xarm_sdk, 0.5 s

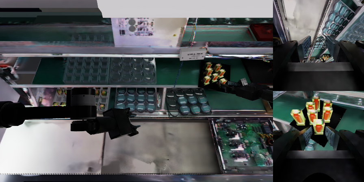R 595 -551 231, 69 25 -68, 34 -94 0, 38. L 346 -55 313, 39 -36 -85, 90 34 27, 41. Camera 58 -63 1016, 53 0 -85, 0 -100 0
right.set_servo_cartesian([594.5, -550.5, 230.6, 180.0, -47.5, 19.9])
right.set_gripper_position(386)
left.set_servo_cartesian([345.9, -55.5, 312.8, 162.5, 27.3, 102.7])
left.set_gripper_position(410)

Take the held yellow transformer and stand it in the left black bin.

right.set_servo_cartesian([573.7, -559.0, 248.5, 179.9, -47.5, 20.0])
right.set_gripper_position(405)
left.set_servo_cartesian([345.8, -55.6, 312.8, 162.5, 27.3, 102.6])
left.set_gripper_position(430)
